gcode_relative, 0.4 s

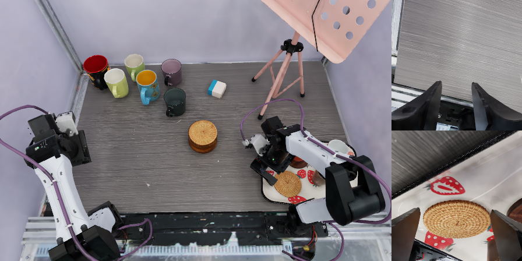R 178 -263 29, 2 3 -100, 75 -66 -1, 86. L 179 391 176, 48 13 -87, 27 -96 0, 38. Camera -172 10 951, 50 2 -86, -1 -100 -2

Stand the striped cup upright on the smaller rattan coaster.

T1 G91 G1 X2.9 Y1.2 Z19.4 A0.2 B-0.5 C0.0 S86.8
T2 G91 G1 X0.0 Y0.0 Z0.0 A0.0 B0.0 C0.0 S38.0
